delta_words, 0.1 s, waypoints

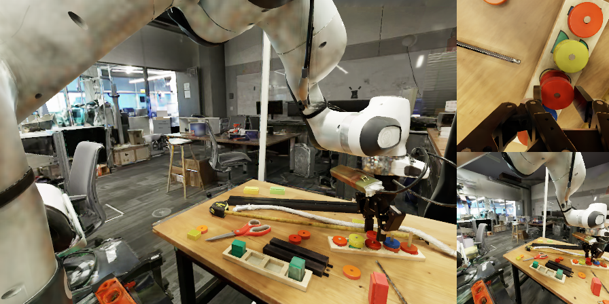R 371 342 533, 0 100 -1, -12 0 99, 35. Camera 395, -1 21 98, 100 3 0

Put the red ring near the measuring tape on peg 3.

R right 1 tipaway 0 close 35
